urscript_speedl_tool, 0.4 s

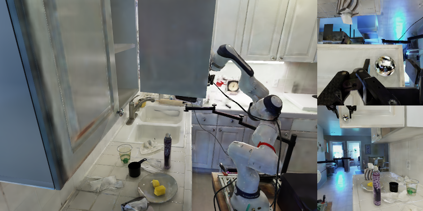R 231 298 1035, -25 50 -83, 96 -1 -29, 55. Camera 820, 0 37 93, 100 0 0

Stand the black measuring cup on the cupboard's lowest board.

speedl(in_tool([-0.027, 0.093, -0.053, 0.21, 0.16, 0.17]), a=5)
rq_move(169)
